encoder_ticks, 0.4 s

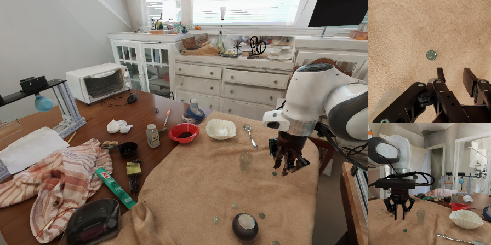R joints 6 -4 -9 -166 -8 161 -46, 340 -7 68, -1 -2 -100, -78 63 -1, 32. Camera 387 525 529, 45 -72 -52, -86 -52 -3
2120,2003,1948,156,1954,3882,1523,32

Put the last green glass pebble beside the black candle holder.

2102,2086,1925,180,2017,3947,1417,32
